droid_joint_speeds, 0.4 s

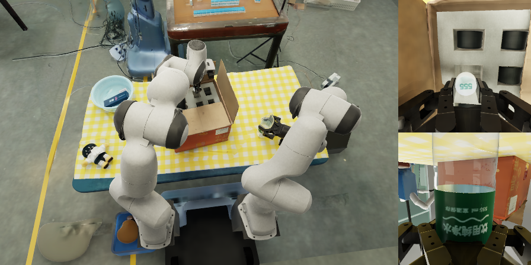R joints -31 36 -16 -133 78 78 -35, 418 -340 115, 51 86 0, -86 51 0, 45. L joints -39 19 17 -107 -1 132 12, 607 7 220, 13 3 -99, -97 -18 -14, 30. Camera -194 36 1192, 48 -2 -88, -8 -100 -1

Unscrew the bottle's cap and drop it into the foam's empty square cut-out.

[0.00, 0.03, 0.00, 0.02, 0.00, 0.00, -0.01, 0.94, 0.03, 0.08, -0.03, -0.05, -0.02, 0.13, 0.01, 1.00]
